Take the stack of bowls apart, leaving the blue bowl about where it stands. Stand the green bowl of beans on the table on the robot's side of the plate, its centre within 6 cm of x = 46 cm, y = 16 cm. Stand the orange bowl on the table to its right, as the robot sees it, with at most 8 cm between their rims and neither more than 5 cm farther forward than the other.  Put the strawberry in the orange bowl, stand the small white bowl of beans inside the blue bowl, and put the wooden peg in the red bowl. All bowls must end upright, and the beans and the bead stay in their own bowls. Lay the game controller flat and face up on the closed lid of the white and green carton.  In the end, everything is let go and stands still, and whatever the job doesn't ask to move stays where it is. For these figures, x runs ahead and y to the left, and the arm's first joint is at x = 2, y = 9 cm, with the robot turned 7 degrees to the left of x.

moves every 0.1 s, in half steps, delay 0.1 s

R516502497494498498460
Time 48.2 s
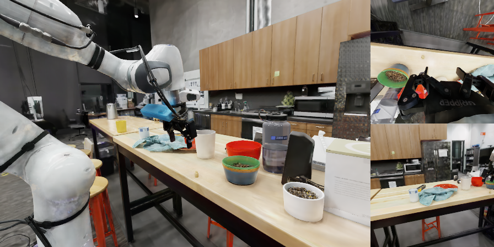C509 R494547413507597522430489570087e401463320

R532504491490498497460
R566508483480494491460
R598508476470492488460
R634510469461490485467
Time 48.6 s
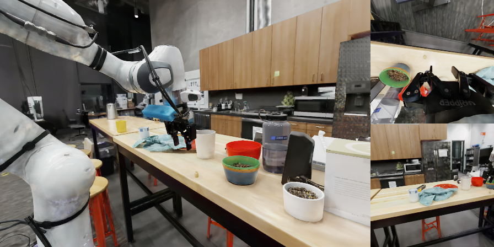C509 R498548412510598516428496570053e404461324

R658514466452488485477
R660516467452488485487
R654516471454488487500
R626512479461490490500
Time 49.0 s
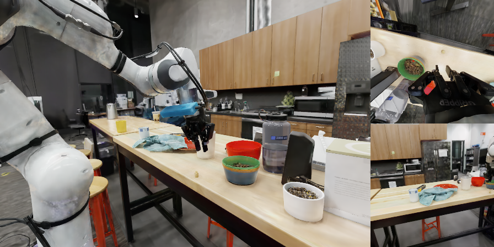C509 R518551406518598496426516565029e413457336

R602506484469492492500
R566498490478494495500
R540492492486496498500
R523488493492496499500
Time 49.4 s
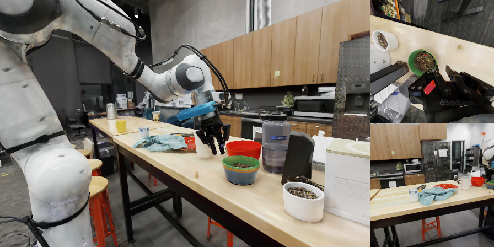C509 R528553405521597487425524561029e421455345

R516486490494498500500
R512486489494498500500
R510488488494498500500
R509490492
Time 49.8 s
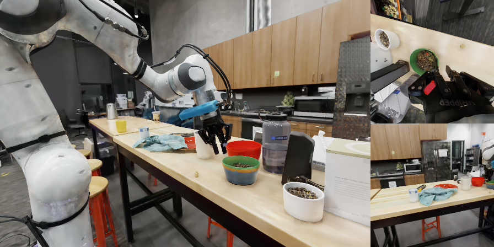C509 R529552404521597485424526560029e422455346

R508496496
R504500499
hold
hold
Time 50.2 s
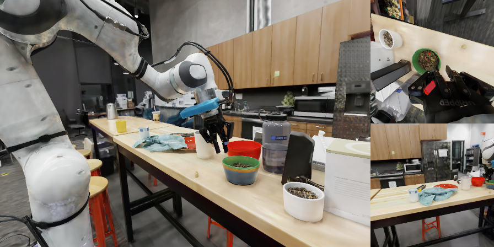C509 R530551404521596484424527559029e423455347

hold
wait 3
R501510496
R504522495
R506534494
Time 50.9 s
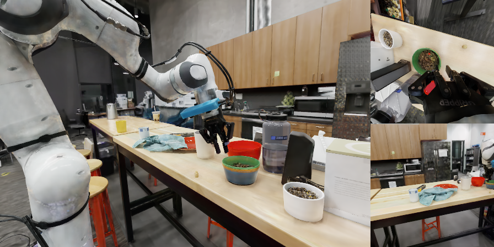C509 R531552404521596483424527559029e423455348

R509542492
R508536496
R504528499
R504516501
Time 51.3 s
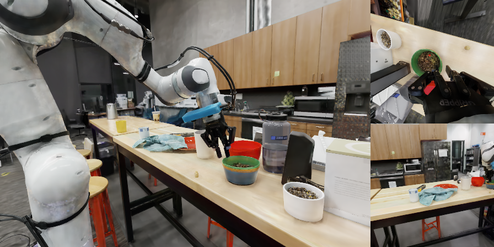C509 R531556403520596482424527559029e425455349

R501510503
R502508501505500497500
R502508501505500497500
R500508500
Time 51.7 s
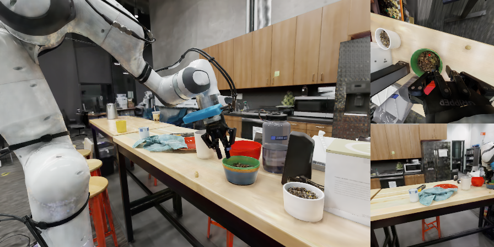C509 R532556403520596482424527559029e425455350

R498506499
R496502499
R496498501
R496496501
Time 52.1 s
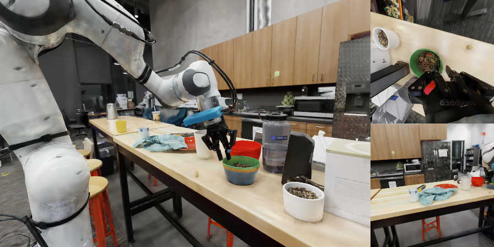C509 R532558403521596483424526559029e425455349

R496496501
R496496501
R496498501
hold
hold
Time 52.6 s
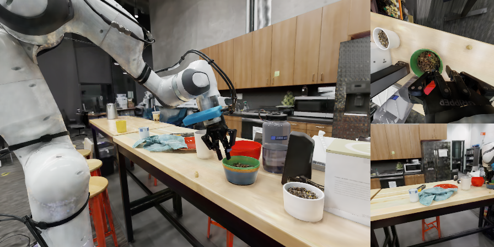C509 R532557403521596484424526560029e425455349

hold
hold
R500500500500500500470
R500500500500500500470
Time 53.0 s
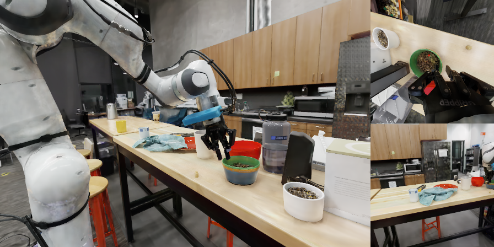C509 R532557403521596484424526559026e425455349

R500500500500500500474
R500500500500500500484
R500500500500500500495
hold
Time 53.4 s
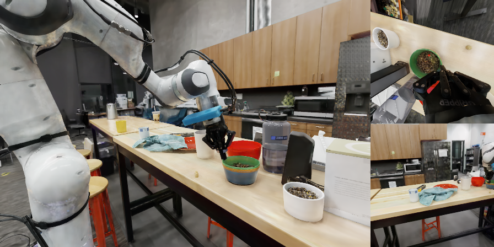C509 R532557403521596484424526559002e425455349

hold
R501482498
R501464496
R500432494
R497404489
R499400489
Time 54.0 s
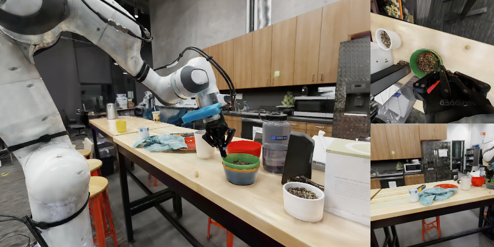C509 R532553402522596484425527560002e423455347

R499406491
R497438495
R497466501
R499486504
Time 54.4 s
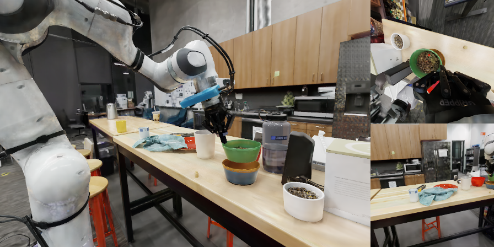C509 R532541400523596484425528560002e419455343

R498496506498498506498
R500496506498498506498
R500496506498498506498
R502496507
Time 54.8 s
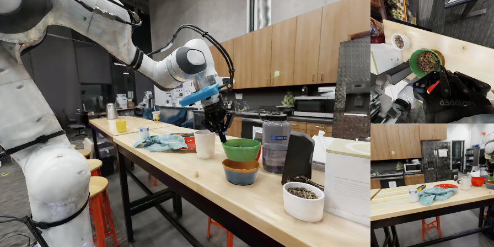C509 R531541400523596484425528560002e419455343

R504496508
R505498506
R503500505
hold
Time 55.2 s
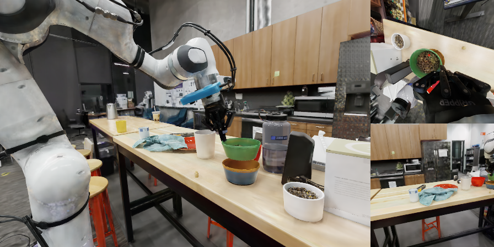C509 R531540401521596484424527559002e420455344

hold
hold
hold
hold
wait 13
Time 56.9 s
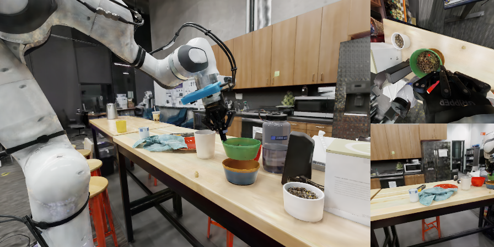C509 R532540401521596484424527559002e420455344

hold
R482492509
R467482519
R427486544
R394494563
R363512580
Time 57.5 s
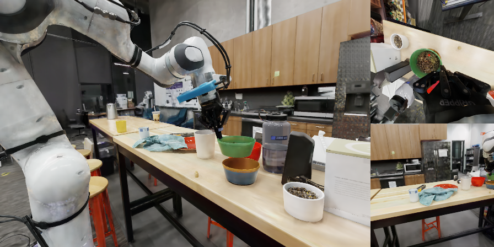C509 R525538406520596483424527559002e417455343

R348526590
R343534597
R348536601
R361538609
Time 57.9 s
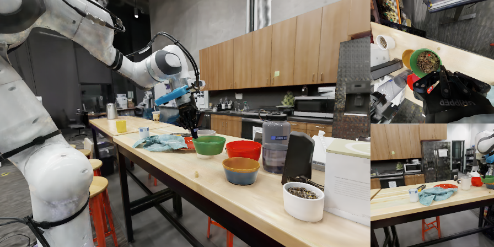C509 R505541419521596483424527559002e412456342

R369538614
R380538626
R391540638
R402542649
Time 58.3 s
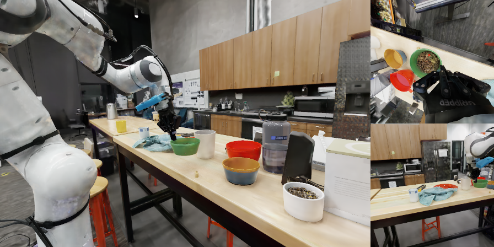C509 R484546435522596484424528559002e412456344

R409544660
R426552648
R439560634
R467562597
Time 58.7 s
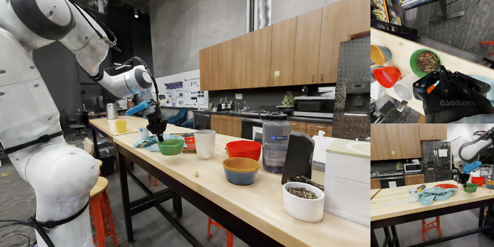C509 R468551454522596483424528559002e417455354

R490562566
R506542542
R510524528
R510508522
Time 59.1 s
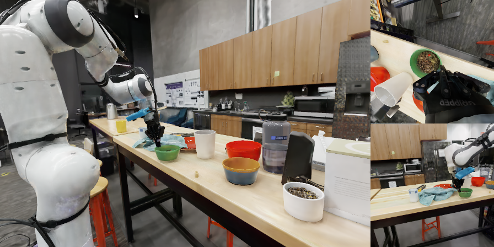C509 R464560461519597482424526559002e422455363

R510500520
R509502519
R509502519
R507504517
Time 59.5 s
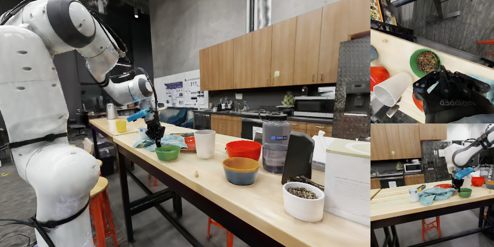C509 R465560462520596483424526560002e422456364

R505504512
R504504508
R503502503
hold
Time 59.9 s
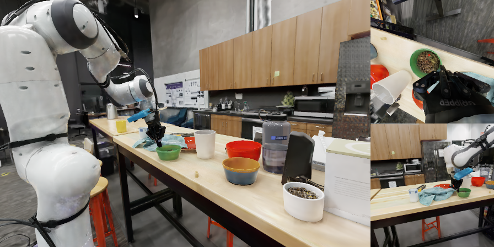C509 R465560464521596483424527559002e423456365

hold
hold
hold
hold
R499498497500500500520
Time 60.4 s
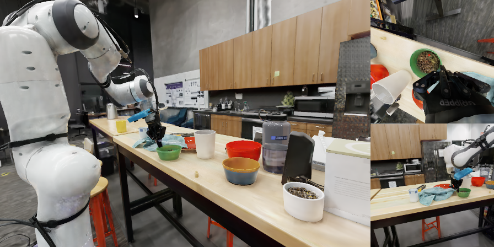C509 R466560464521596483424527559002e423456365

R499498497500500500520
R499498497500500500517
R499500497500500500507
R497480497
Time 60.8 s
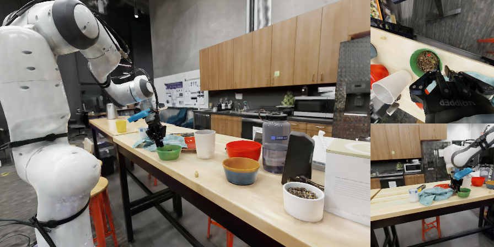C509 R466560464521596484424527559022e423456365

R494460498
R510440468504514501513
R527426435507530504513
R550446394512544510510
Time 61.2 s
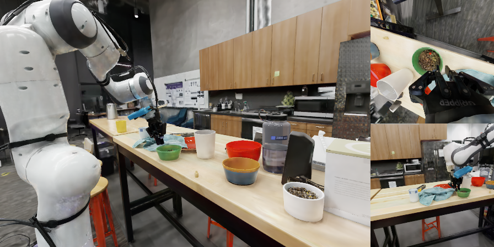C509 R468554463521597484427526563034e422455361

R570470365513552511500
R579502345515554511500
R579522338515556511500
R575532343518556510500
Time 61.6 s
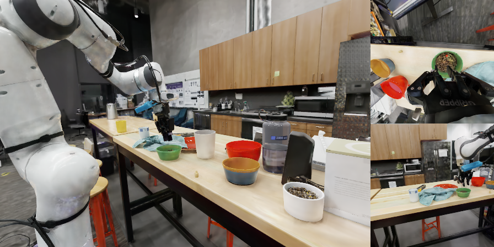C509 R479550447514598486443520579035e418455352

R575536350520556510500
R574536352520556509500
R575534356520556509500
R570530365520554509500
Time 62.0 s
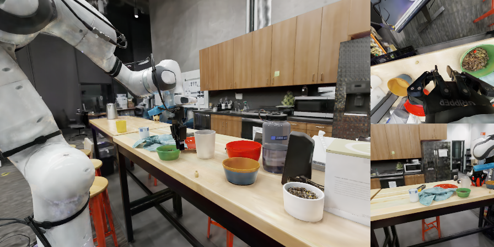C509 R494554425506599490466512593035e414455344

R565528376519552506500
R549524404517542505500
R533520429513532504500
R512514462510520503500
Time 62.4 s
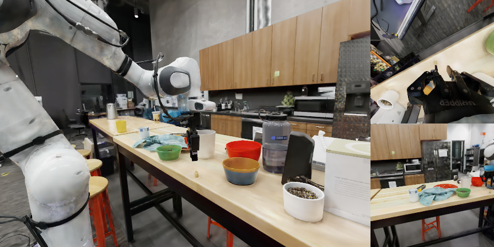C509 R506558405501600497492503600035e412456340

R501508484508512502500
R493506496506506500500
R492504499504504499500
R492504498
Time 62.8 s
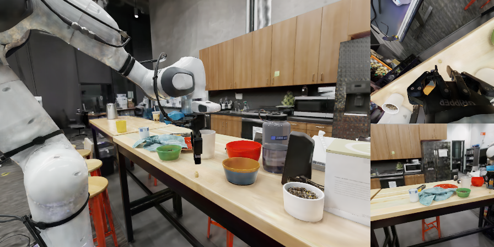C509 R507558403500600498495502600035e412456340

R490504497
R492504498
R494502498
hold
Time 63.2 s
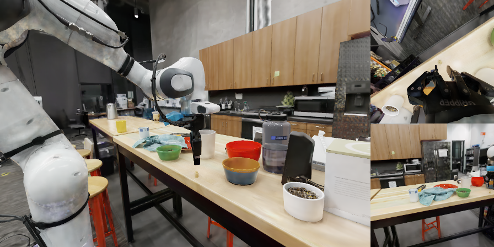C509 R507559403500600500497500600035e411456339

hold
hold
hold
hold
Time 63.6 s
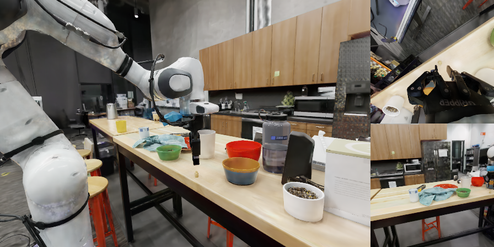C509 R506559403501600500497500600035e410456339

hold
R502516501
R500530500
R500550500
R500564500
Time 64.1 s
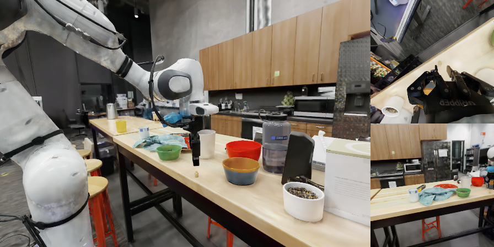C509 R506561403501600500497500600035e411456340

R502566501
R504564501
R504544501
R506526502
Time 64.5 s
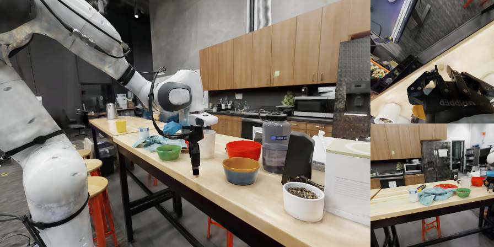C509 R505569403501600500497500600035e413456341

R506512502
R506504502
R504504501
R504504501
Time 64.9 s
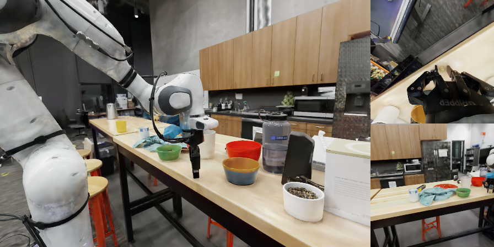C509 R506571403501600500497500600035e414455342

R504504501
R504504501
R504502501
R504500501
R504498501
R504496501
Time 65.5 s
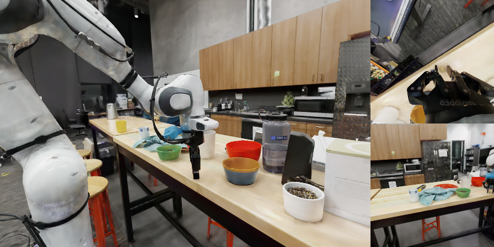C509 R506572403501600500497500600035e415455343

R504496501
hold
hold
hold
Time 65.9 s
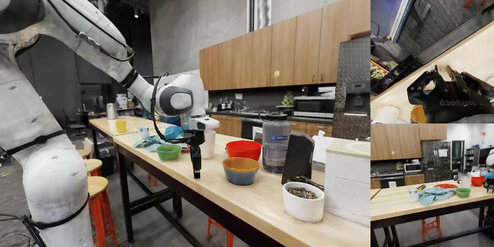C509 R506571403501600500497500600035e415455343

hold
hold
hold
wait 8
R498500499500500500465
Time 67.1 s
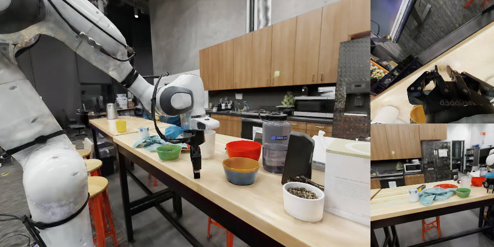C509 R506571403501600500496500600035e415455343

R498500499500500500465
R498500499500500500469
R500500500500500500480
R500500500500500500488
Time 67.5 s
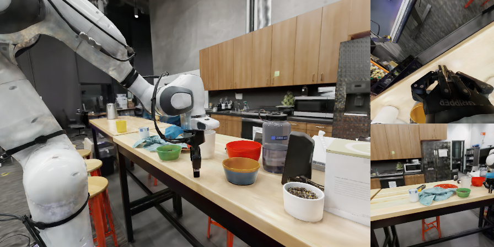C509 R506571403500600500496500600012e415455343

R500500500500500500488
R500482500500500500488
R500464500
R500430500
R500404500
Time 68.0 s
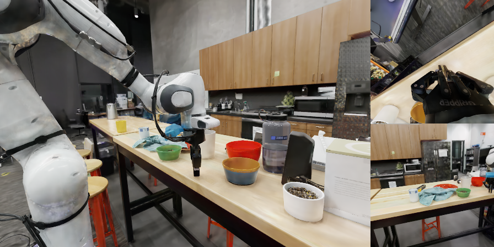C509 R506569403499600499496501600012e414455342

R498402499
R496410499
R494444498
R494472498
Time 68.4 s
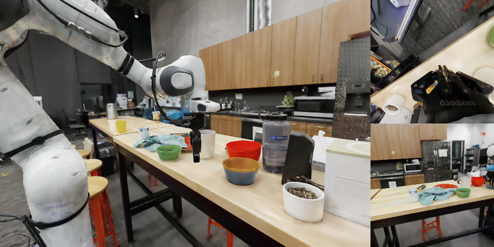C509 R507556403500600500496500600012e411456339

R496490501
R496498501
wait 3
R510484507501512498490
R524468512502522494490
R562452528502534492490
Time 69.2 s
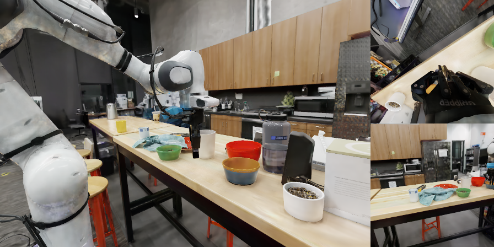C509 R507553403500600500498500600012e410456339

R596444543501540492490
R631448556501542492490
R657460569498544493490
R671476575497548495490
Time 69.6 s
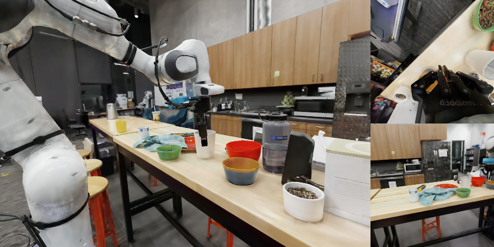C509 R520542410507600503516496599012e416455344

R680488580497552495490
R674520574497550495490
R664544567497548495490
R634580549497534495490
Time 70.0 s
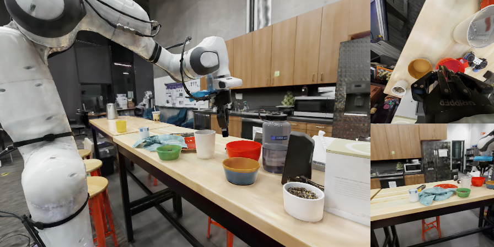C509 R539541420510599502536495593012e431455355

R612602536497522495490
R584614520497512495490
R562616509499508496490
R546596502499506496490
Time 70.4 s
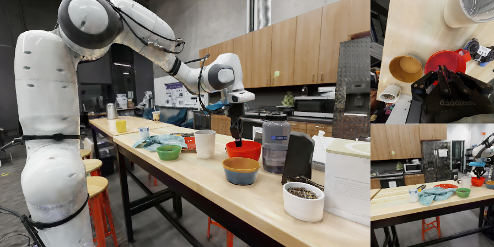C509 R553557425510599500544496589012e445460366

R534578498499506496490
R524548497499506496490
R518526495502506494490
R516512495502506494490
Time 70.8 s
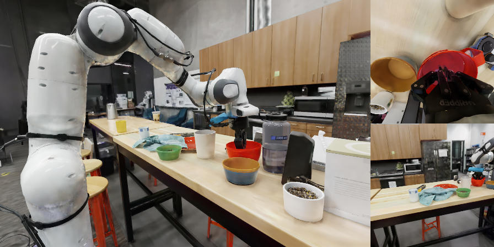C509 R555566426510600499545496589012e450462369

R514506494502504494490
R513506493501504496490
R513506493501504496490
R510508495
